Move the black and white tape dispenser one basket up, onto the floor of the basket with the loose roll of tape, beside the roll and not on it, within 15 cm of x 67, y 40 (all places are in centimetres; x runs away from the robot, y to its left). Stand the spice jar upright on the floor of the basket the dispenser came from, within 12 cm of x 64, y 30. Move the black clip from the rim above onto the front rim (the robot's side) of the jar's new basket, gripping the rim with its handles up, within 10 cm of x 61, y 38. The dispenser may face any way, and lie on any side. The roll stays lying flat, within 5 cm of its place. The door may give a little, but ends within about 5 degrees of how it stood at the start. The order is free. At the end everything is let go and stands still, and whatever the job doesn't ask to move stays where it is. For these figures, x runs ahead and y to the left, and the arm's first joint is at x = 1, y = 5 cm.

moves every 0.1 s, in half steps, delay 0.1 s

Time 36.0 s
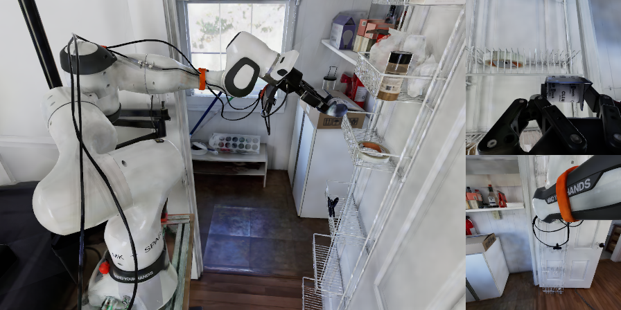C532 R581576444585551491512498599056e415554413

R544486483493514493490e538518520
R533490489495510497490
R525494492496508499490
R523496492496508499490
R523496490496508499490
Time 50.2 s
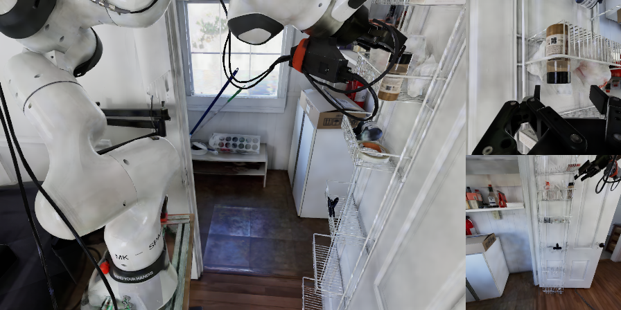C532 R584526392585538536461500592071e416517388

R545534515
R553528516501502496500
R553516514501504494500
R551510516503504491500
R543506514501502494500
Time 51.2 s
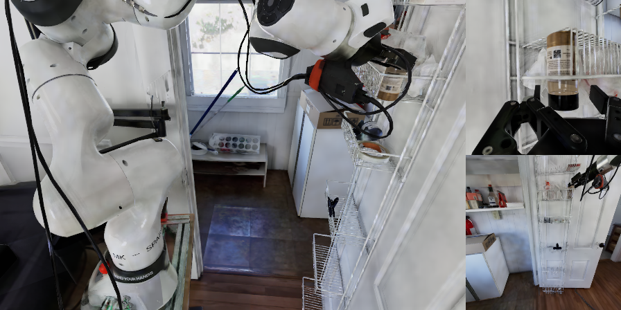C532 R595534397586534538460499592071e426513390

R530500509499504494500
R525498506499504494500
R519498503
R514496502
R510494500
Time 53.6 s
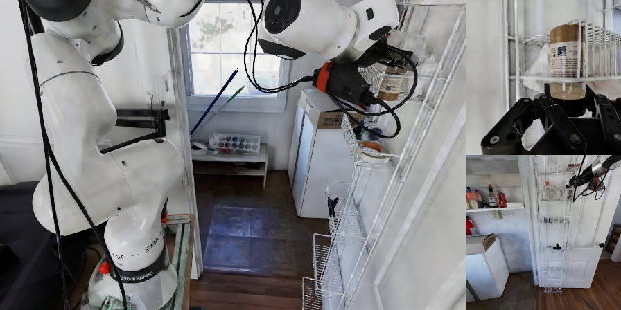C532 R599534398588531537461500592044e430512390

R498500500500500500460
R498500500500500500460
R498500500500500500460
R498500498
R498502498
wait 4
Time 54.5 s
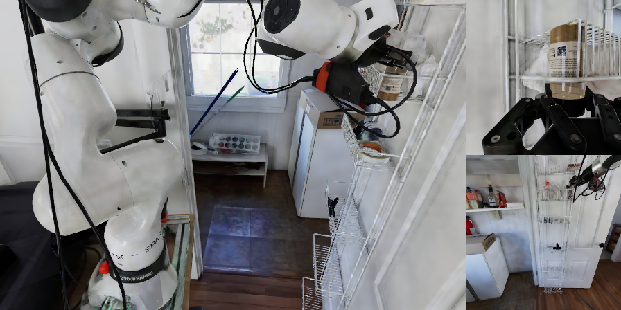C532 R599534398588531536462501592044e429512390

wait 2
R500484500504500497490
R500466502505500493490
R500448502504500489490
R501432504506498487490
R503424506506498485490
R504420510506496485490
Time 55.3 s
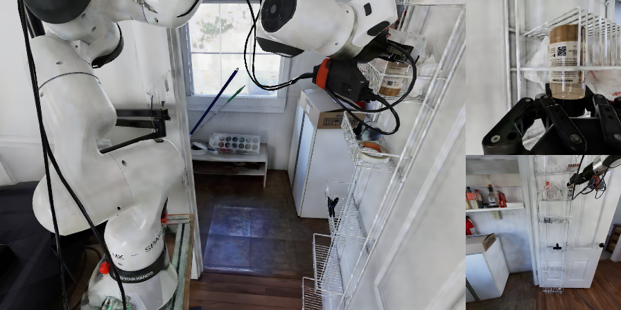C532 R598529398590526536463499593044e428513391

R506420509506496485490
R506420511505496483490
R501428508504496485490
R497438505502496488490
R490454500501496492490
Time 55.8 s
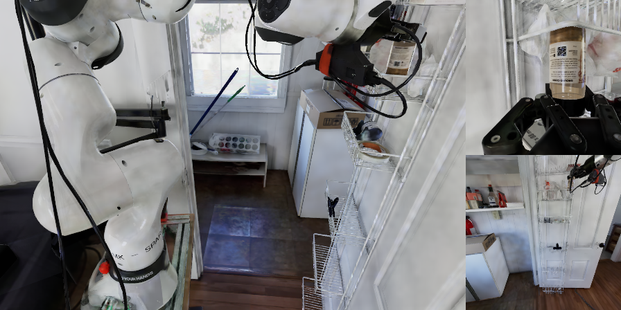C532 R598519398591519536463499593044e427514391

R484468499501496494490
R471478494501496496490
R460486488
R447490484
R440492481
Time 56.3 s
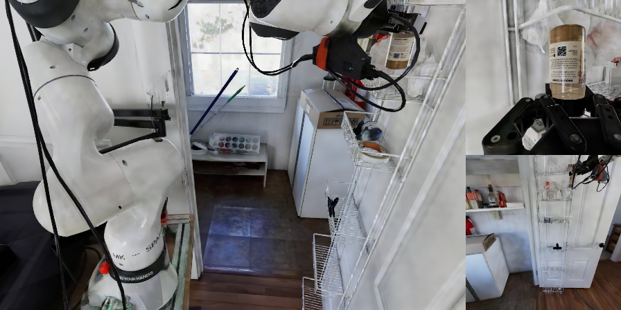C532 R594515396592516537463499593044e423515390

R434496480
R432498478
R421498474496492501490
R412498469496488503490
R425498475498490502490
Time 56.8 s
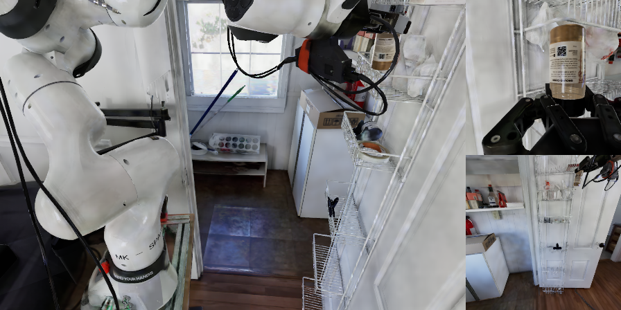C532 R582515392591515538461500592044e412519387

R421504474499488504490
R415510477499484504490
R417512477499484506490e439556499
R434536494499484506490e454558513
R453562509497486507490
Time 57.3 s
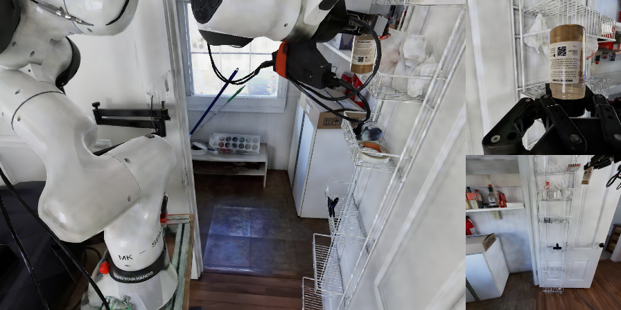C532 R569516387587516546454500589044e402524383

R467582523495488507490
R483590531495488505490e490538528
R492590538496488503490e498530529
R500590540496490503490
R504564528496494501490
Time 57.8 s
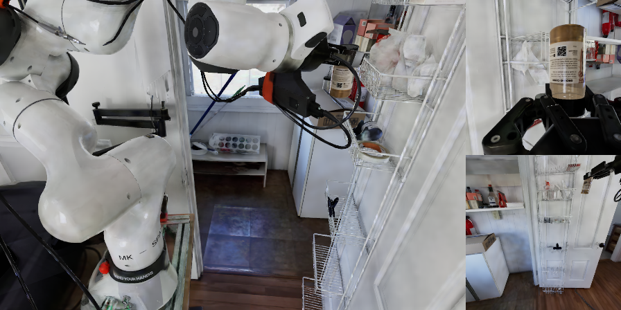C532 R565533392583520552447499585044e398530386

R506562527496494501490
R509564529496492501490
R509576533496490501490e519508529
R510562527496492501490e521506529
R514566526496494501490
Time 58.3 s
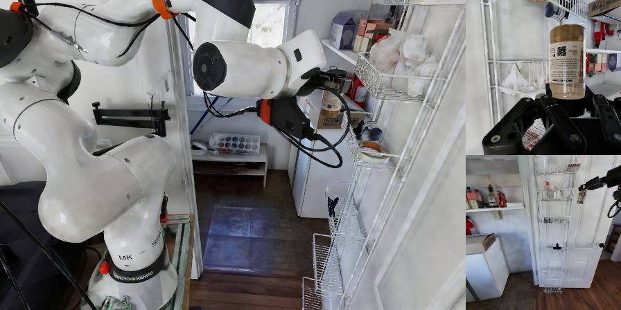C532 R565547398580522555443499582044e399532388

R517568528496494501490
R515578534496492501490
R514564526496492503490
R518568522498490502490
R520574521498490502490
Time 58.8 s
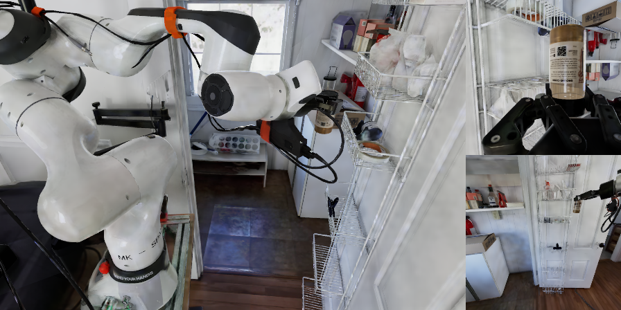C532 R565560403578524558441500580044e401533392

R522586523498488502490
R519572517498490502490
R520574513498490502490
R520578509500488502490
R519590507500486502490e586438509
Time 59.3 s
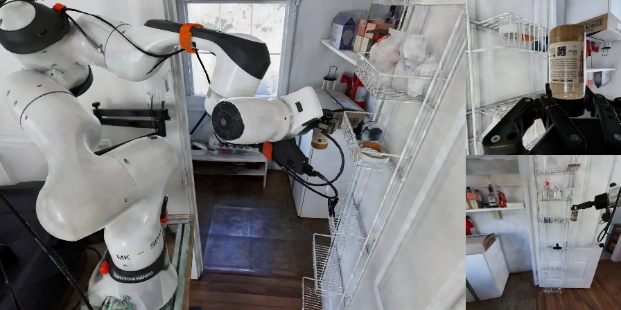C532 R567574406574526562436501577044e408529395

R519572503500488502490e579440502
R522574499500488502490
R522576497502486502490
R521588495502484502490
R521570495502486500490
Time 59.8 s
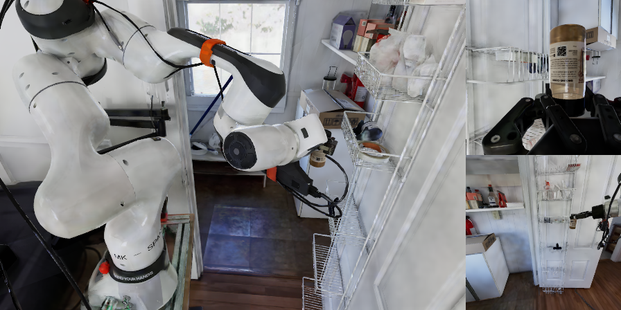C532 R568589405568530567430501571044e420522397

R523572490504486499490e625436486
R523572490504484499490e638434476
R523582490504482501490
R522562497504486501490
R526562496504484501490
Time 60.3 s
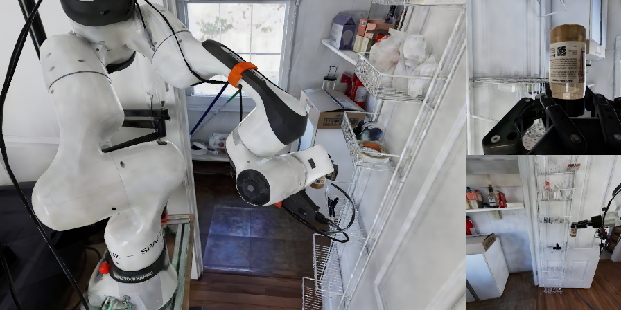C532 R569605401563531571425501566044e440516398

R526564498504482501490
R524578498504478501490
R522558499504482499490
R539550502506486499490
R550548508506486499490e622514479
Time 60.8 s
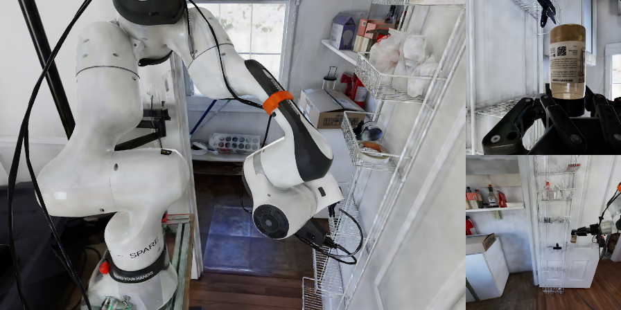C532 R573619398557532575420501560044e463515397

R559560515504484499490e624536493
R549546513502486500490
R559540513502488500490
R569540515500490502490
R576544520500490502490
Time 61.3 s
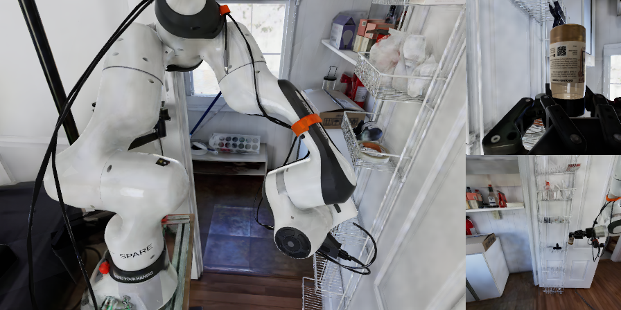C532 R582627399555531578418501557044e480520396

R568538518500492502490
R563536516
R559532513
R555526514
R549522513
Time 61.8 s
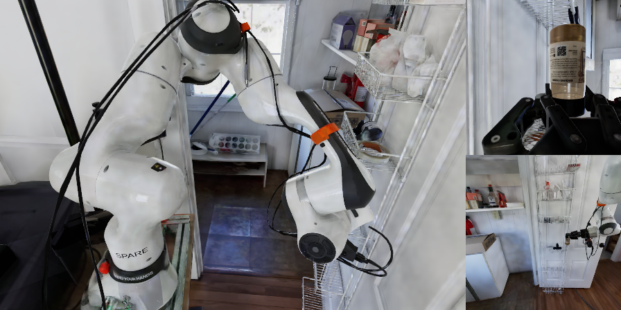C532 R592633401553532579416502555044e488527398

R544518509
R538514508
R533512507
R531510507
R530510508505500503490
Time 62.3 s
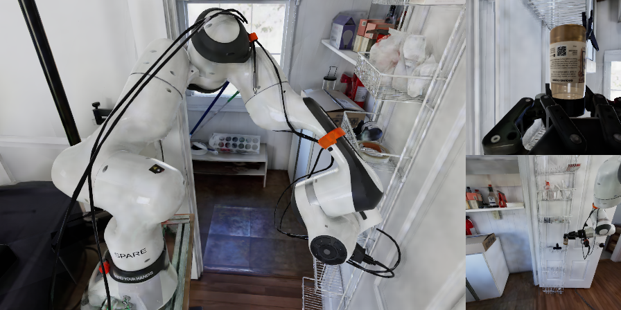C532 R597636402552532579416502554044e492532399

R530510508505500503490
R525506506
R521504505
R517502503505500503490
R515502504507500503490
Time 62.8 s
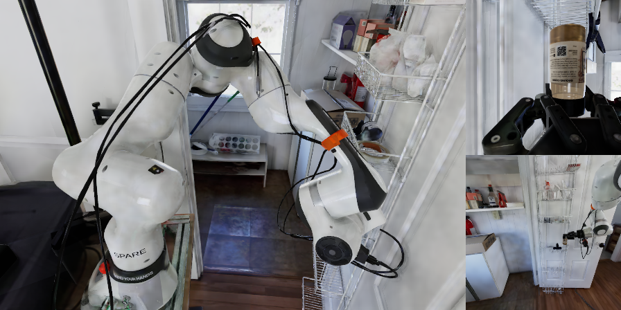C532 R599637402552533579416502554044e493534400

R512502502507500503490
R510500502
R506500501
hold
hold
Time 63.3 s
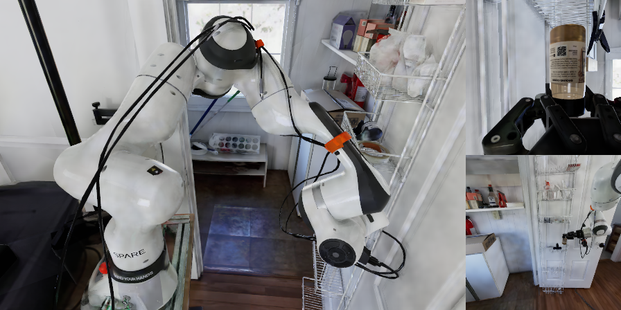C532 R601638402552531580416500554044e495535399

hold
hold
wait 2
R500528500
R500556500
R500568500
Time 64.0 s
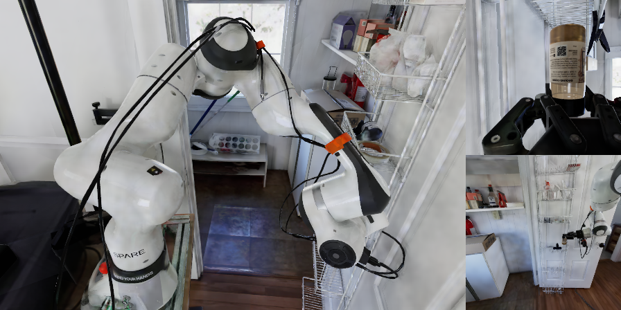C532 R601639403552530580416498555044e496537399

R500576498
R501568496
R504558497495498495490
R506546497495498495490
R506532499497498494490e520512489
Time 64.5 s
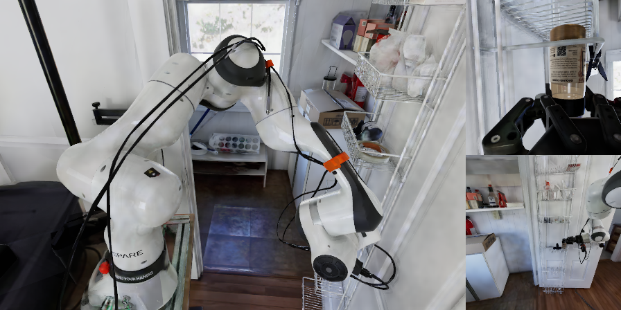C532 R600652403552531580417497555044e500544400

R504524499e520506485
R506518499
R506516497
R504516497
R502518500497498494490
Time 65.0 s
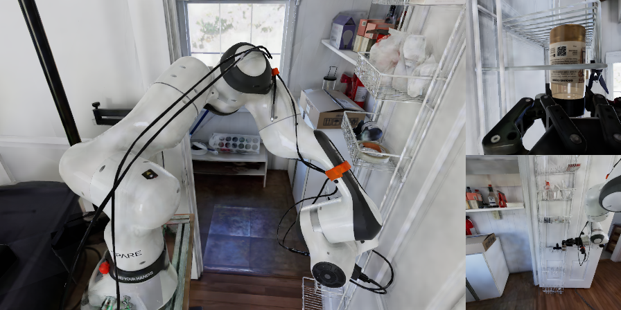C532 R601656403552531580416497555044e503547399

R500520500497498494490e514500486
R500514500e512498486
R502508498
R504502497
hold
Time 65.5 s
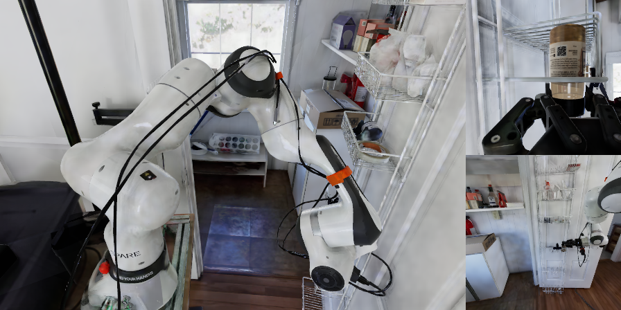C532 R601658402552530580416498555044e505548398

hold
hold
hold
hold
hold
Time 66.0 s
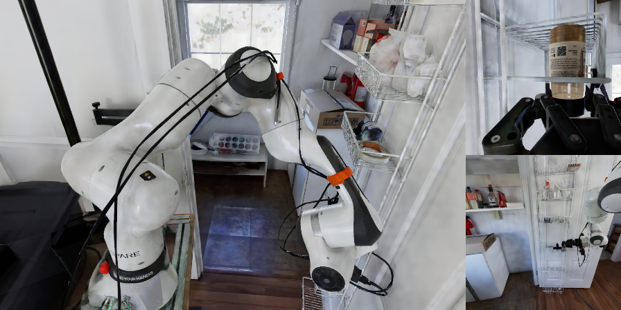C532 R601658403552530580416500554044e505548398

hold
R498502498
R498502498498500502520
R498502498498500502520
R498502498498500502520
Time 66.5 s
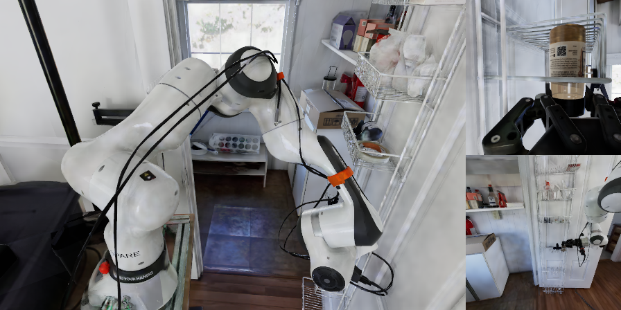C532 R601659402552530580416500554052e505547397

R498500500498500502512
hold
R502496500
R500496500
R500496500
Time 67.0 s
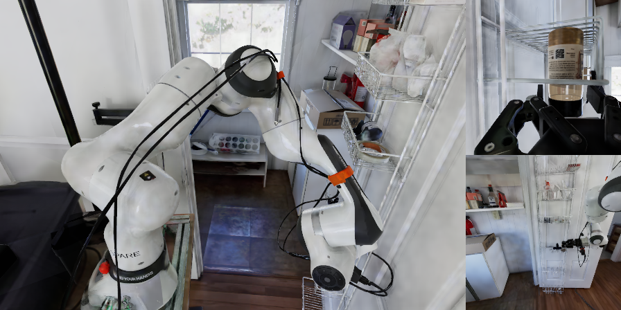C532 R601659403551531580416500554064e505546397

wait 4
R489488481
R479476467
R464462453
R451450447
R426436453
R407426462
R392418470
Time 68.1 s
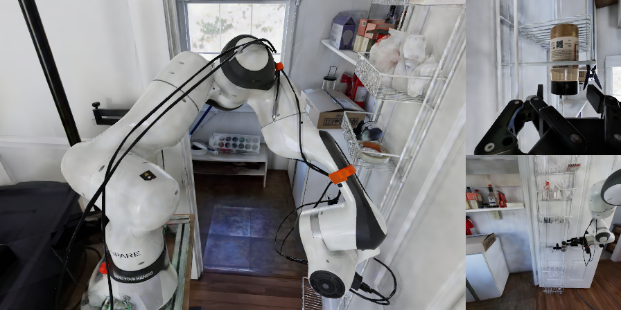C532 R594652392552533579417499555064e503540395

R386412473503498495500e431428509
R413432487505498495500e443448511
R441454497505498495500
R467476507503496495500
R483486507501496496500
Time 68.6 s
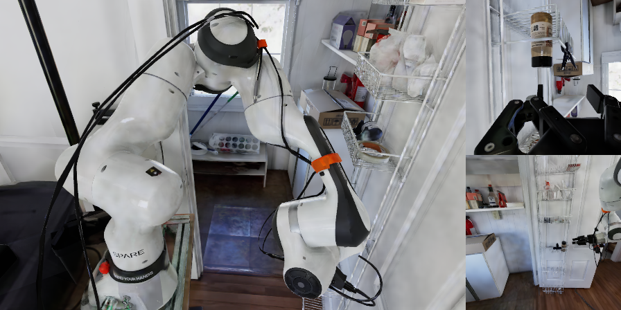C532 R581643388553533578417498556064e495531395

R491486506501496496500
R493486505501496494500
R493488505501496496500
R494494503
hold
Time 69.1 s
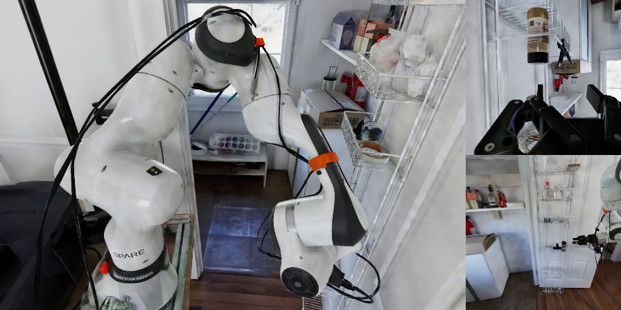C532 R580641389552531580416499555064e495530396

hold
hold
hold
hold
hold
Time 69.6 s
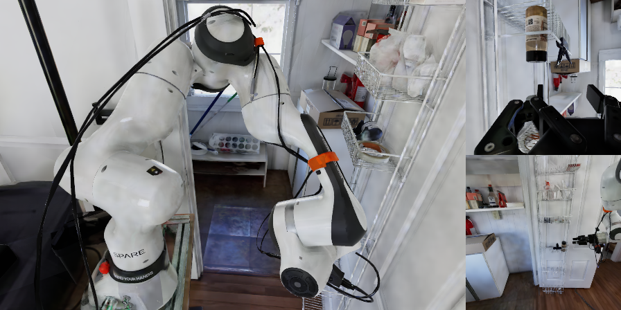C532 R580641389552531580416500555064e494530396

hold
hold
hold
hold
hold
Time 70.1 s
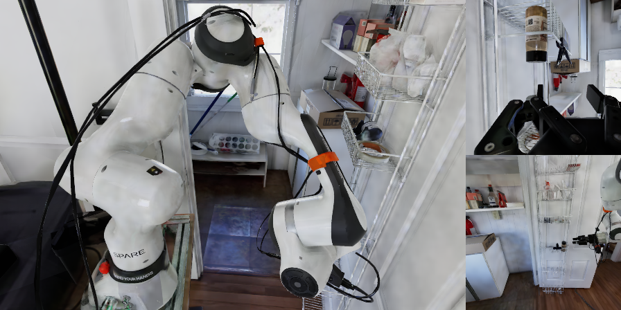C532 R580641389552531580416500555064e494530396

hold
hold
hold
hold
hold
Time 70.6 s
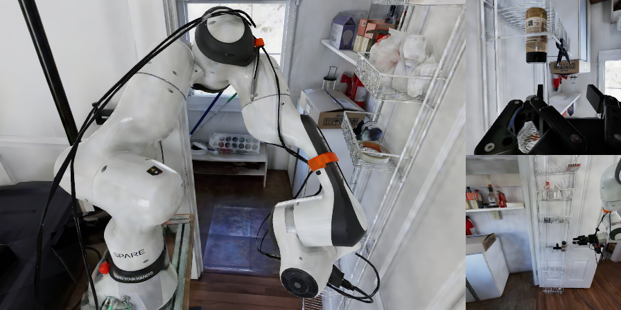C532 R580641389552531580416500555064e494531396

done
